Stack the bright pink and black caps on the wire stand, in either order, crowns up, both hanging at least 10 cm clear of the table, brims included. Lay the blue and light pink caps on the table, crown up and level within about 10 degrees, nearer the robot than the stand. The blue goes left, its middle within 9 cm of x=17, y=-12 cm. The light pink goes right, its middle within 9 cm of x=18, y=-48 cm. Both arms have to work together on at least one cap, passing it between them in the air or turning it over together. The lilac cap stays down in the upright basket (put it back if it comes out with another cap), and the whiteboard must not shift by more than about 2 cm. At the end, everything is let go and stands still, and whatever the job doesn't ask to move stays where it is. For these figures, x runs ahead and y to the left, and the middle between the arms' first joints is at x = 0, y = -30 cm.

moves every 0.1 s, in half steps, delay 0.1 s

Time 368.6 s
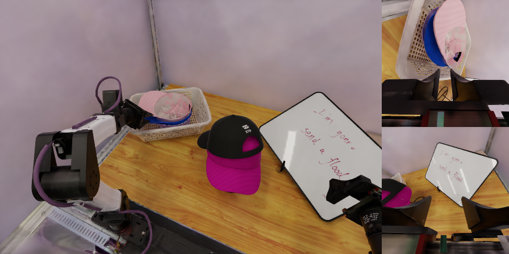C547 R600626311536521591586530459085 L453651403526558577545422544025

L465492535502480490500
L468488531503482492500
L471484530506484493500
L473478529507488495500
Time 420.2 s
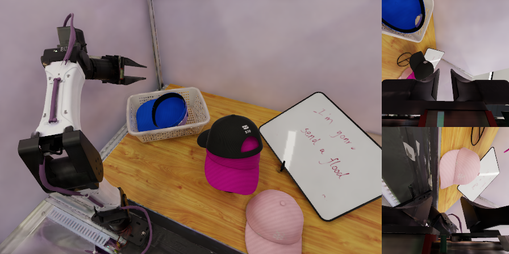C547 R552661263512567573518426565080 L462594393565546561515414548027

R521494489492510492500 L521546528541512554500
R519496489492508492500 L522548530541514554500
R517496488493508494500 L522546530540514552500
R514496492493506494500 L520544531540516552500
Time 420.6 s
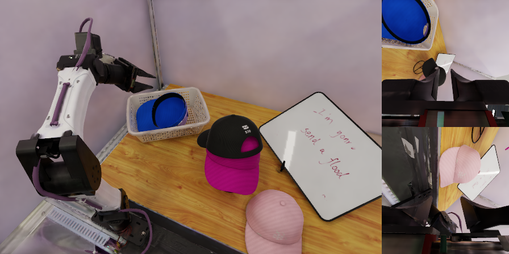C547 R554661263515568572517426566080 L467602394559552562539414534027

R508498494497504497500 L520544531540516552500
R505498496 L521544533540518552500
L522544532537518551500
L521542533537520551500
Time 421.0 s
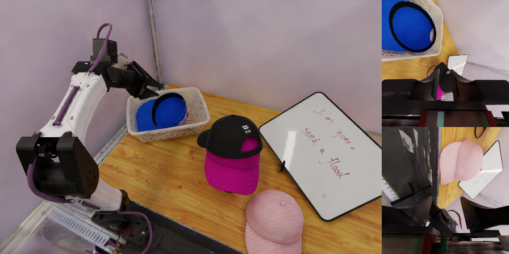C547 R555660262517569571517427566080 L471610395554556563557421521027

L521542534535520550500
L521544534533522551500
L525548537531522552500
L526556539527524552500
